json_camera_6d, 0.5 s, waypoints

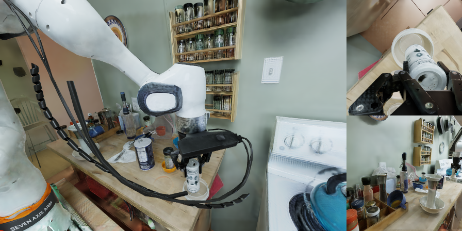R 65 191 465, 7 92 38, -97 15 -19, 48. Camera 482, -9 -93 -35
{"arm": {"position": [0.065, 0.191, 0.465], "rotation": [0.236, 0.352, -0.906, -0.969, 0.155, -0.192], "gripper": 0.048}}

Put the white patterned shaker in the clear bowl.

{"arm": {"position": [0.076, 0.245, 0.481], "rotation": [0.242, 0.327, -0.913, -0.966, 0.166, -0.197], "gripper": 0.008}}
